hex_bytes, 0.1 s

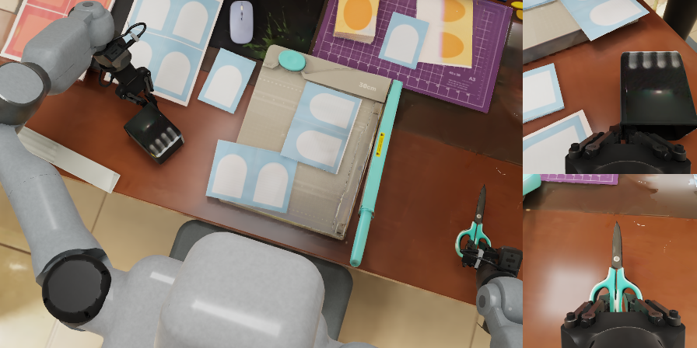R 470 1488 184, 10 88 47, 98 0 -20, 22. L -254 1555 510, 39 84 -38, -70 0 -71, 8. Camera 1589, 0 97 22, 100 0 0

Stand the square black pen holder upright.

800800800800800800FFF7FA7FC7F6800800800FFF
